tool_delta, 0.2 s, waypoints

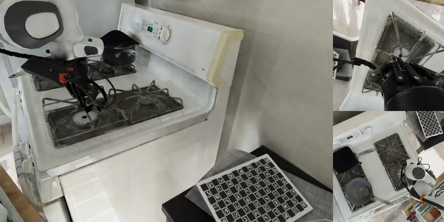R -235 352 572, 6 99 9, -84 0 55, 16. Camera 410, 2 53 85, 100 -4 0

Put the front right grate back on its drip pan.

R501500500499501499484
